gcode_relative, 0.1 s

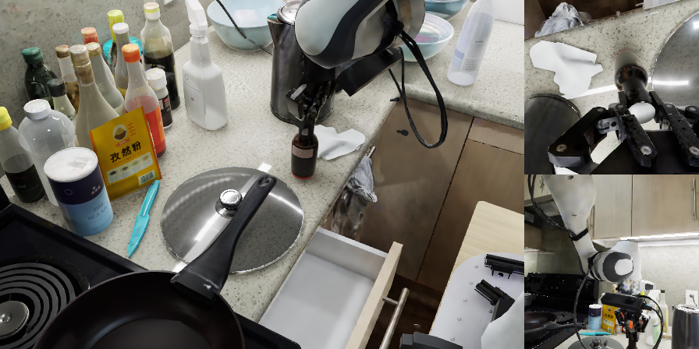R 462 -198 138, 16 -4 -99, 20 98 0, 33. Camera 166 477 669, 37 -64 -68, -86 -50 0

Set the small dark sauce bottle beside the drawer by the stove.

G91 G1 X1.7 Y-1.1 Z-0.9 A-0.1 B-0.1 C0.2 S56.2
